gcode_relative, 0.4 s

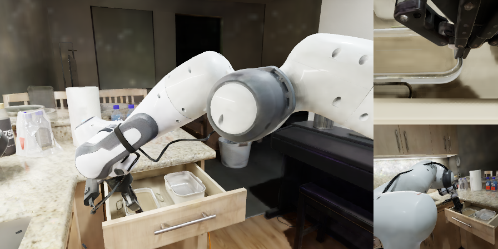R 659 284 -99, -6 -38 -92, -100 9 2, 3. Camera 1 427 358, 87 -43 -24, -45 -89 -1

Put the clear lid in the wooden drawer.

G91 G1 X0.4 Y-0.2 Z-9.0 A-0.3 B-1.3 C0.1 S0.5
